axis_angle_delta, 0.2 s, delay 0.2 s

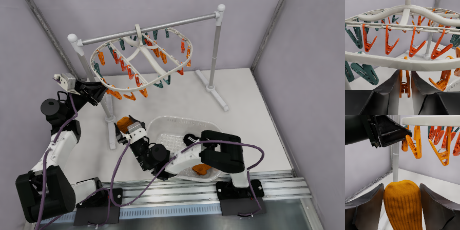R 211 155 290, 80 48 37, 51 -86 0, 52. L 350 233 354, 70 -67 24, -70 -72 2, 16. Camera -174 -26 881, 56 -1 -83, -5 -100 -3

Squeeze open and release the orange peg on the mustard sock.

right position: 6.1 3.9 -0.7; rotation: -0.90 0.06 0.43 1.2; gripper: 1.2
left position: -1.0 -0.7 0.0; rotation: 0.60 0.44 -0.67 4.1; gripper: 0.0
